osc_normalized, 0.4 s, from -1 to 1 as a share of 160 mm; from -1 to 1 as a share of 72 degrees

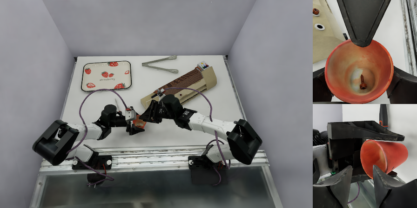R 193 38 159, 31 82 -47, 12 -53 -84, 33. L 190 47 87, 14 -96 -23, -99 -14 1, 66. Camera -189 -6 958, 50 -3 -86, -1 -100 3

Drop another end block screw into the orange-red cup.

[0.378, -0.457, -0.110, -0.353, -0.166, -0.104, 0.22, -0.002, 0.006, -0.015, 0.006, 0.007, 0.003, 0.08]
